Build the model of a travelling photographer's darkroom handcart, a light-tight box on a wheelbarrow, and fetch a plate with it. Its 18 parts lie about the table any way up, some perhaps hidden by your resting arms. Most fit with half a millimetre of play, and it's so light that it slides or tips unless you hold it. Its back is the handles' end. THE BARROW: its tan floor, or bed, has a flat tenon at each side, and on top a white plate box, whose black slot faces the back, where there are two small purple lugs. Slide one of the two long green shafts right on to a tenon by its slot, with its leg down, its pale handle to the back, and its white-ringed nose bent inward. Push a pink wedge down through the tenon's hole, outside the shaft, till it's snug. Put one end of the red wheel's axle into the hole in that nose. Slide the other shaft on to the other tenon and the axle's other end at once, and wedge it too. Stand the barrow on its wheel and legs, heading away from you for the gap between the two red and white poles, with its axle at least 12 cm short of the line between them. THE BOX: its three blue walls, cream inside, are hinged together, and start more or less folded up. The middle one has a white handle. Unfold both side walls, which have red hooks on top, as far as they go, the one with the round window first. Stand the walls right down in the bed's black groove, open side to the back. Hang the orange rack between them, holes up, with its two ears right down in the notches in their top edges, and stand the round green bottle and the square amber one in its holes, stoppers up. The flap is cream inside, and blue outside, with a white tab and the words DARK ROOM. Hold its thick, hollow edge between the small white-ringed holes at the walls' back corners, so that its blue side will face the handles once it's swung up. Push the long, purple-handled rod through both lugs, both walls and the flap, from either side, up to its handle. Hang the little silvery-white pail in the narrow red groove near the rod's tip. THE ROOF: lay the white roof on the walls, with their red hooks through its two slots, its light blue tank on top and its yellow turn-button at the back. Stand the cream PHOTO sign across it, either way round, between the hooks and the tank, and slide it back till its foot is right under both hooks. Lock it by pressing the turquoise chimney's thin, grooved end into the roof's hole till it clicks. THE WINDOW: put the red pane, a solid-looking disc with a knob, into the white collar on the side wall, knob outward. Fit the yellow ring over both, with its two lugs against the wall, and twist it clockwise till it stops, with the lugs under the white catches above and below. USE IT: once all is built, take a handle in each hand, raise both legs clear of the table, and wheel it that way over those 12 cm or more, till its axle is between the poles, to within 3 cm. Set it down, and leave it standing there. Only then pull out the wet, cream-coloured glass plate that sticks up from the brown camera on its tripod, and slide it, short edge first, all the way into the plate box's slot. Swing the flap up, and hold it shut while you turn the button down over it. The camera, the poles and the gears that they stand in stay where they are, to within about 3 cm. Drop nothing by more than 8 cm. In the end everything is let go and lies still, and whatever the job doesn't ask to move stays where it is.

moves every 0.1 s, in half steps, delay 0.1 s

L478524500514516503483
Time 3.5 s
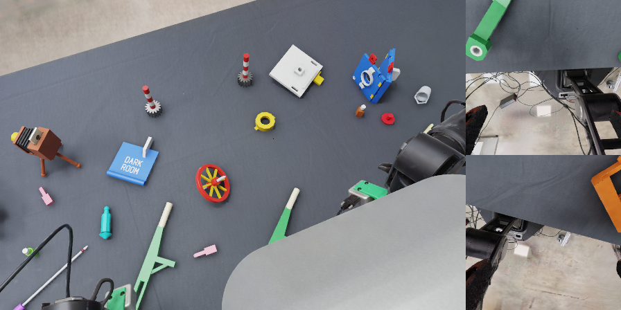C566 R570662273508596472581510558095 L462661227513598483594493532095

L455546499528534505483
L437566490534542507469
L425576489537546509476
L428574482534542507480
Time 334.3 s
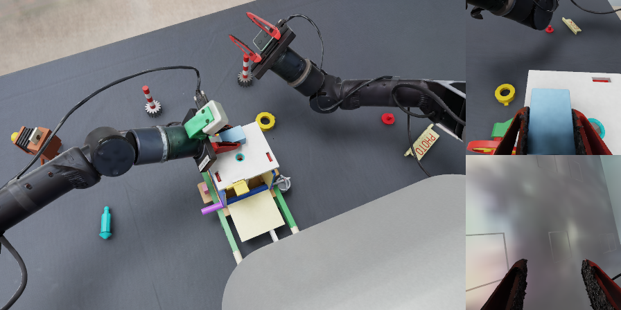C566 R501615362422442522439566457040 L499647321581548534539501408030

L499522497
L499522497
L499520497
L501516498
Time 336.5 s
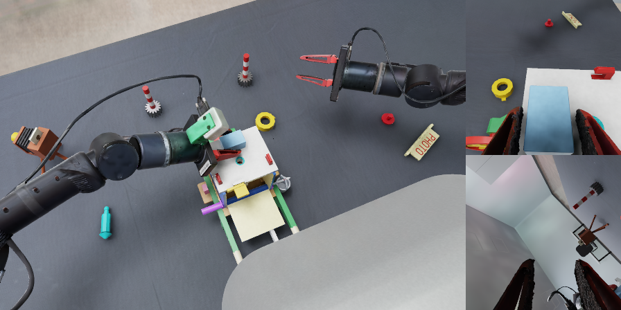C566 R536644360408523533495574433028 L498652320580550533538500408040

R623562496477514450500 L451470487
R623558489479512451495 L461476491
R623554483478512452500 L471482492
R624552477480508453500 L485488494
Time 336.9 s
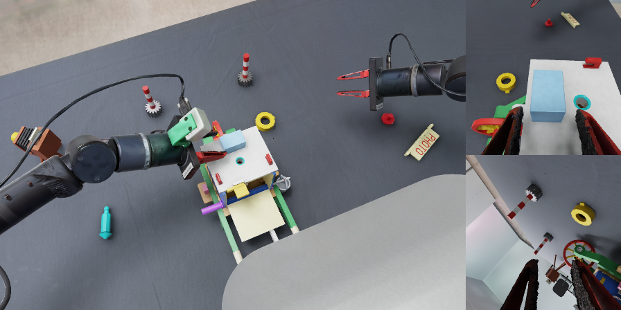C566 R561658358427560532514559421022 L491648318580550533538500408040

R622550471483506452500 L493492497
R621550462485502453500 L498494499
R619552455485498453500 L498494499
R617554446487488452500 L498494499
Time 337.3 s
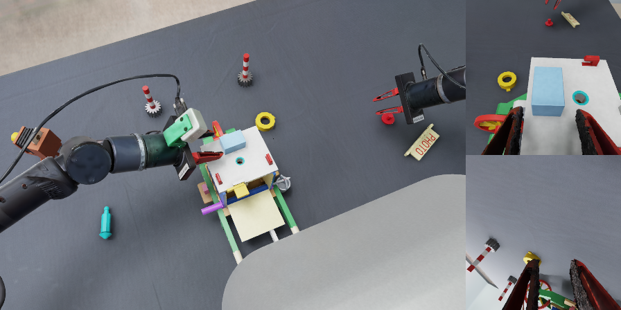C566 R585669351453585524529540413021 L490647317580550534539500408040

R610554441489478452500 L498496499
R593558434492468456500
R579558433493460458500
R548548444494464472500
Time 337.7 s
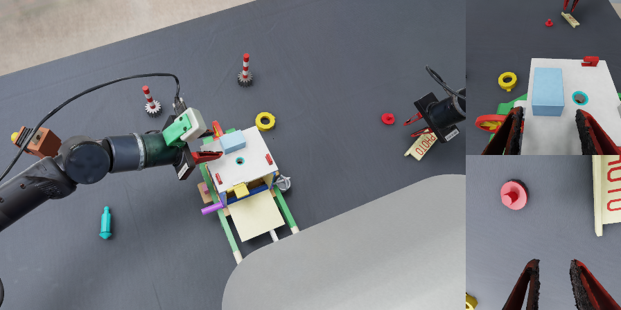C566 R604678342478596515551524418021 L490647317580550534539500408040

R525536458496472483500
R511518478499484491500
R502506490499494497500
R499502497
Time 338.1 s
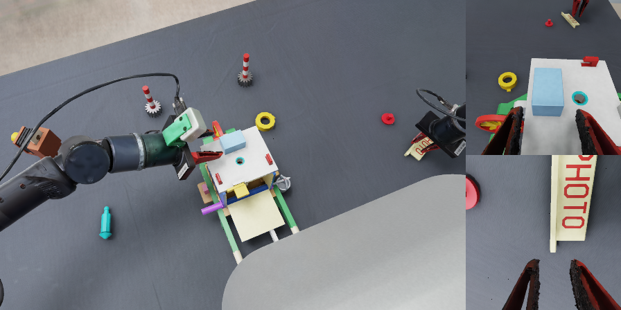C566 R612685334490599509570513429021 L490646317580550534539500408040

hold
R497522501
R496540505
R492550503
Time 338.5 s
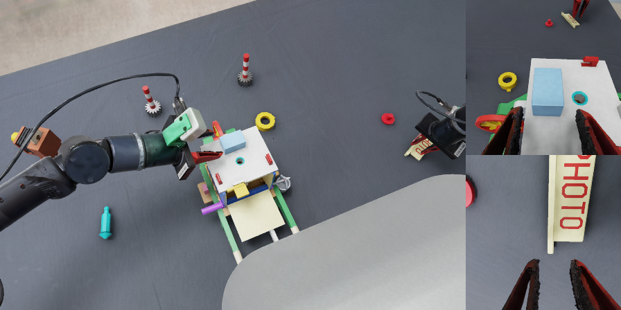C566 R612687333491599509570513430021 L490646317580550534539500408040

R488550502
R491536501
R493524501
R495512502
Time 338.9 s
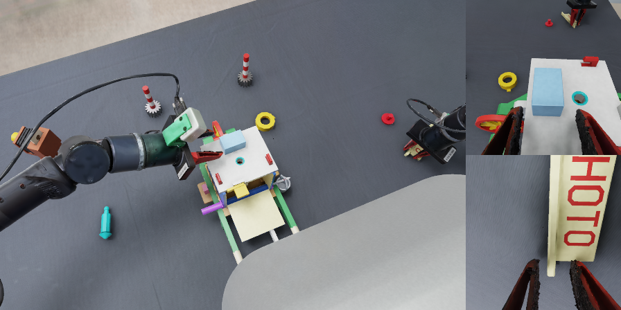C566 R611695334491599509571513430021 L490646317580550534539500408040

R496506500
R496504500500502500479
R496502500500502500479
R496502500500500500492
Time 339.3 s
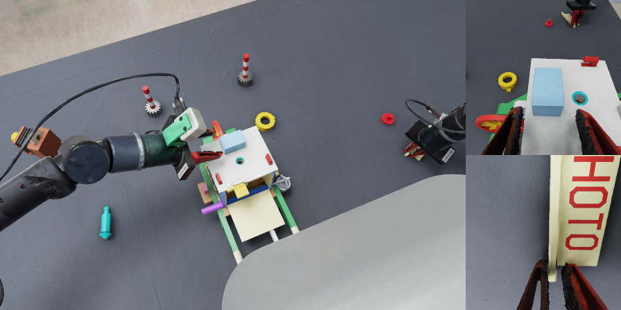C566 R611696334491599509570513430009 L490646317580550534539500408040

R496502500
R496502500
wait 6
R497478497 L517472496481492493495
R496454494500498500496 L533442492460484486495
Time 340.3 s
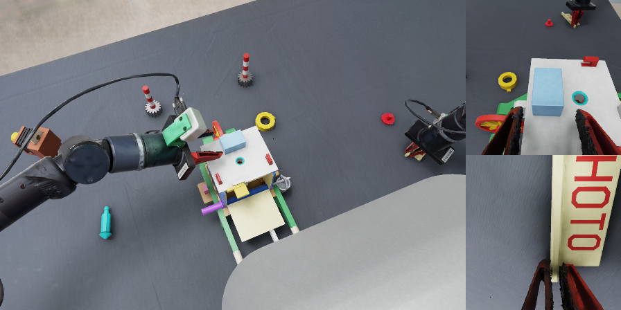C566 R611696334491599509570512430005 L490646317580550534539500408040

R486438492508480497496 L548424489450482484490
R478430495516466493496 L558424485443480481493
R454436490522444489496 L563442482439478480491
R435440489526428484496 L563458482439478480494
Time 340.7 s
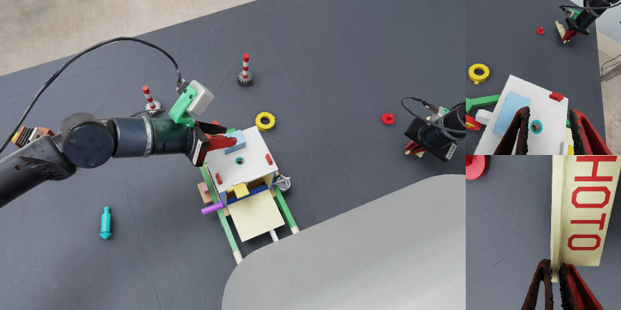C566 R606686332493599513582513445005 L498633315582551527552456427029

R424444486528424485496 L559482481443480481500
R417446486527424487496 L557496482445482482500
R418446484528424485496 L544506488458486485500
R418446484528422485496 L533510492472490489500
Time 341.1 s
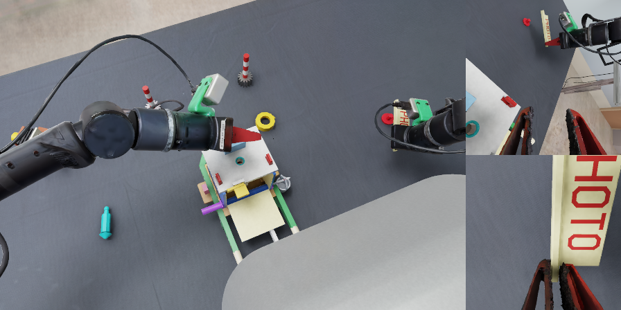C566 R592676329493596527600508498005 L508628311585549520553425460025

R416446483528422485496 L517510496485496494500
R420446485528424485496 L509508499
R418446484527422487496 L506504500
R418446484527422487496 L504504501
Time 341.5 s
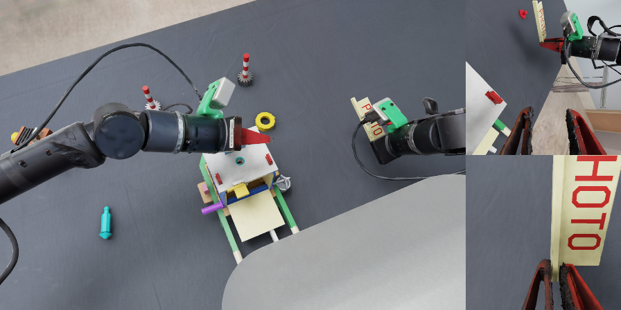C566 R576666326484591538585493552005 L511629310586548517551420468025

R420444485528424485496 L502504501
R418444484528424485496 L502504501
R416446483527424487496 L502504501
R417446482527422487496
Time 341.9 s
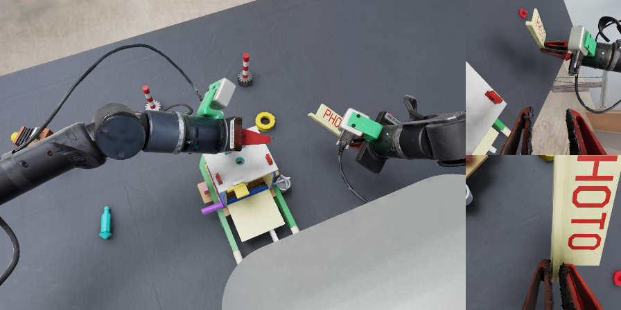C566 R561658323473587542549475583005 L511629310586548517551420468025

R418446484527422487496
R418446484527424487496
R424448486526430489496
R428450486524434488496
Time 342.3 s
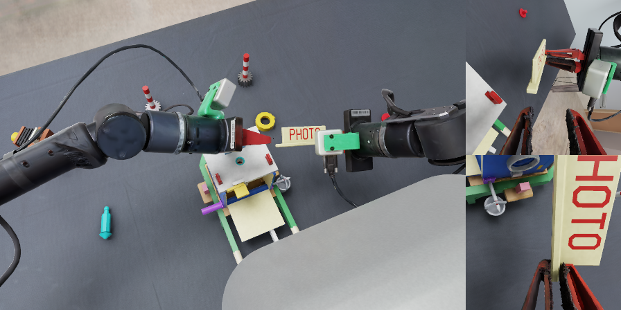C566 R543647318457582537488454588005 L511630310586548517551420469025

R447460494519452490496
R460470497513466494496
R482484501507484499496
R496492505
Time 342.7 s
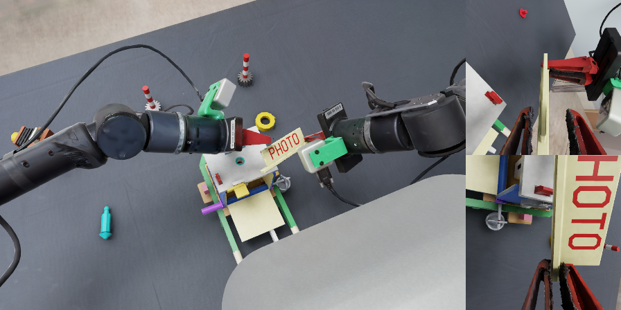C566 R533641316450581531459447574005 L511630310586548517551420469025

R504496506
R505496504
R505496504
R505496504
R503496503
hold
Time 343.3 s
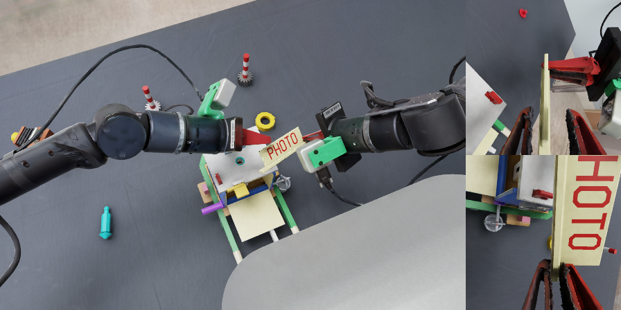C566 R533641316450581531458446573005 L511630310586548517551420469025

hold
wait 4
L511508504
L524516510
L536522508
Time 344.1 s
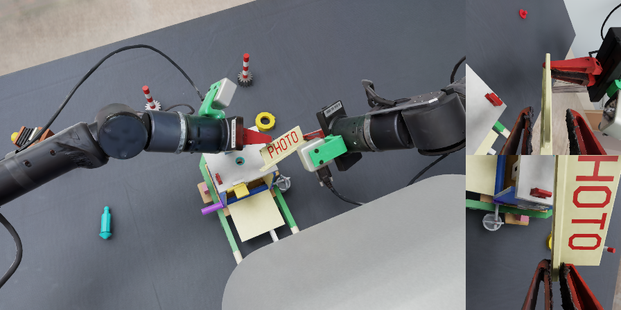C566 R533640316450581531458446573005 L511630311586548517551420469025

L541524506
L537520504499502502493
L533516505499502502493
L523510503500500500495
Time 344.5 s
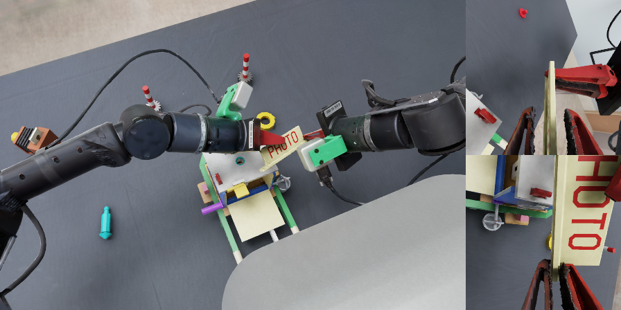C566 R533640316450581531458446573005 L519635313586548517551420469020

L515508500
L507504499
hold
L500500500502502501483
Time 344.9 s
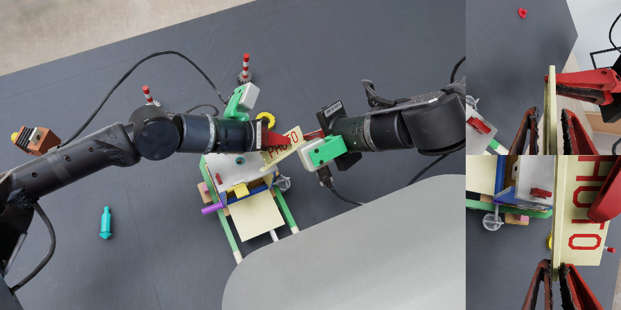C566 R533640316450581531458446573005 L521636313586548517551420470017

L500500500502502501483
L500500500500500500495
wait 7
R500500500500500500514
R500500500500500500514
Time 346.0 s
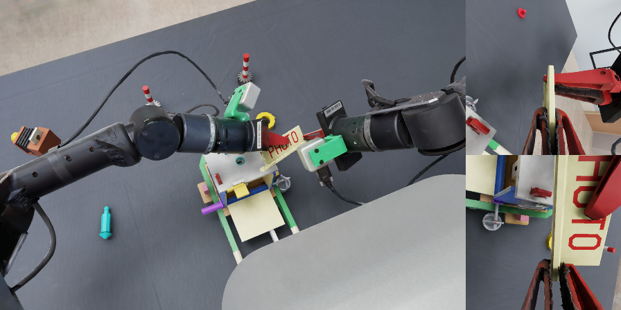C566 R533640316450581531458446573006 L521636313586548517551419469005

R500500500500500500510
hold
hold
hold
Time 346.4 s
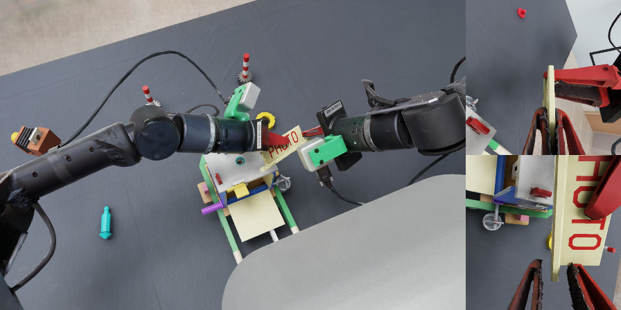C566 R533640316450581531458446573017 L521636313586548517551419469005

hold
R509486493
R519472484
R526458483
R528454483
R522462489
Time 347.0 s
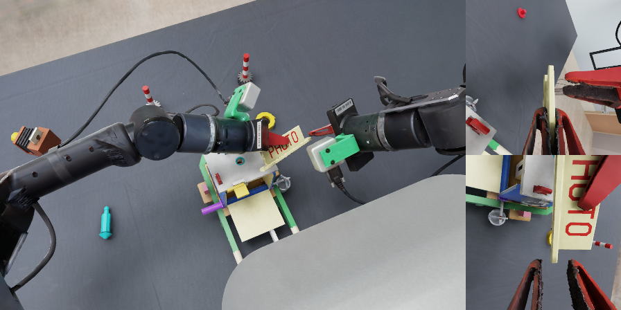C566 R536636314451581531458446573017 L521636313586548517551419469005

R516474492
R509488495 L486502498520510508496
R503496497 L471502497543518515496
L458502498557522519496
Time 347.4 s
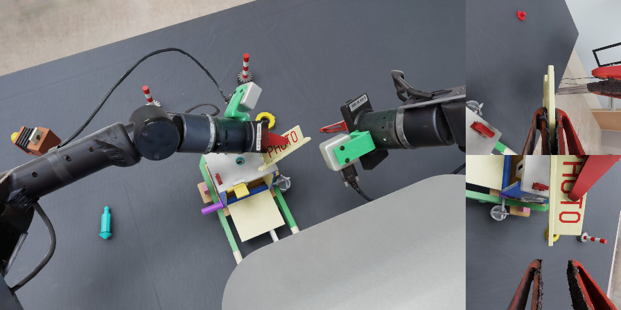C566 R539630313450581532458445573017 L521636313586548518551422463005

L449504499563524519496
L446504500565524520496
L447506498563524519496
L451508498562522518496
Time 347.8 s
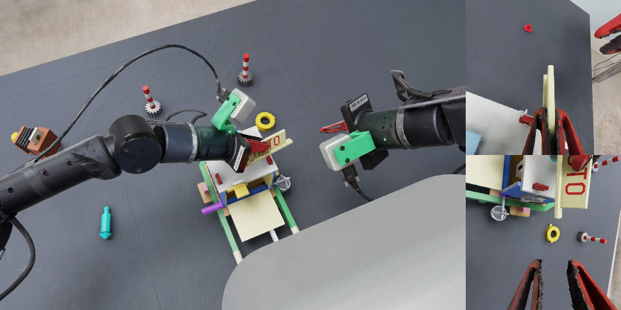C566 R539630313450581532458445573017 L512638313582551525548462421005

L453510498558520517496
L464524498539514511496
L474534500521506506496
L489532500508502501496
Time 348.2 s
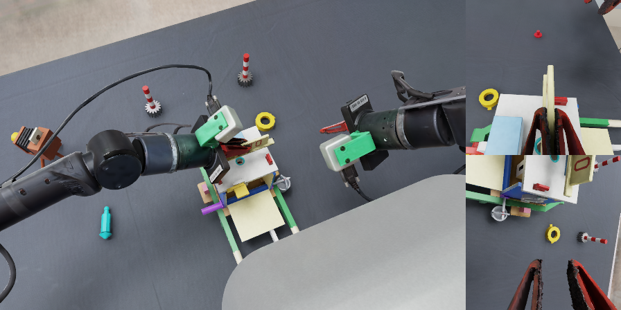C566 R539630313450581532459446573017 L504640313580550533538498408005

L498526499
L500514500
L500506500
hold
